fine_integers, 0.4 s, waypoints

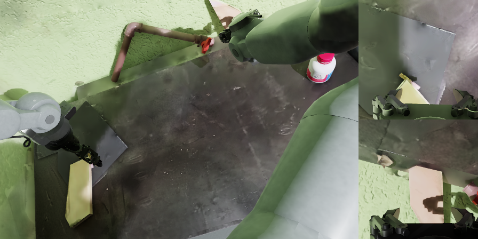R 697 -430 122, 75 -14 -64, -7 95 -29, 88. L 431 155 64, -7 7 -99, -69 -72 0, 89. Camera 71 -239 854, 44 9 -89, -25 -94 -22
69667,-42980,12194,-2362,22760,-3025,8814,43126,15452,6447,-28729,11609,1469,8940

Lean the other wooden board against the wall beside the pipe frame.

69692,-42992,12168,-2344,22752,-3008,8940,39784,20995,7138,-31182,4677,3723,8940
